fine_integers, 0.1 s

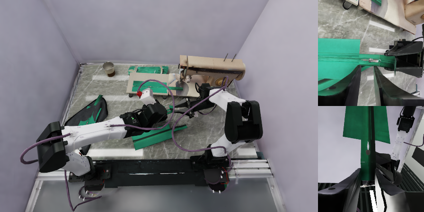R 240 -139 179, -2 92 -39, -98 -10 -17, 25. L 228 -74 194, 78 -38 -49, -3 -82 58, 24. Camera -134 -8 861, 51 -7 -86, -9 -100 2
23950,-13852,17909,-16215,13114,8997,2473,22825,-7444,19445,22959,3133,11213,2384

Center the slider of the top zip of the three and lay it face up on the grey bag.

23953,-13873,17985,-16167,13041,8980,0,22816,-7660,19759,22827,3196,11209,2384
